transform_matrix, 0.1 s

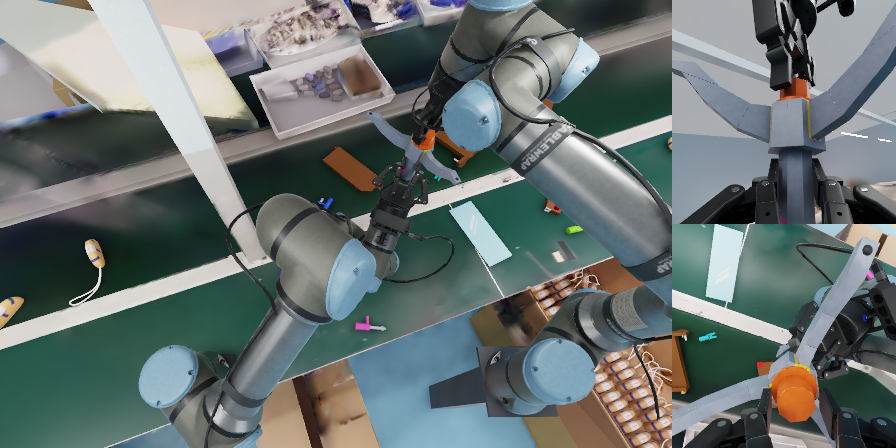R 442 -140 409, 4 14 -99, -64 76 8, 47. L 444 -129 321, 75 -38 54, -37 -92 -13, 32. Camera -80 39 1008, 46 1 -89, -1 -100 -2
right matrix: -0.763 -0.645 0.037 0.442 -0.635 0.760 0.140 -0.140 -0.119 0.084 -0.989 0.409; gripper: 0.047
left matrix: -0.545 -0.373 0.751 0.444 0.103 -0.919 -0.382 -0.129 0.832 -0.131 0.539 0.321; gripper: 0.032

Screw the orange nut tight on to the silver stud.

right matrix: -0.764 -0.645 0.037 0.442 -0.635 0.760 0.139 -0.141 -0.118 0.083 -0.990 0.414; gripper: 0.046
left gripper: 0.000
